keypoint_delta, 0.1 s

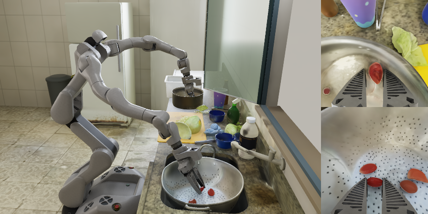R 201 868 1189, 48 84 -26, -47 0 -88, 41. L 264 738 2068, 26 96 -7, -26 0 -97, 50. Camera 920, 0 34 94, 100 0 0

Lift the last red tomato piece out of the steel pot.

R500500500502500504498500497 L500501500501500504499500496
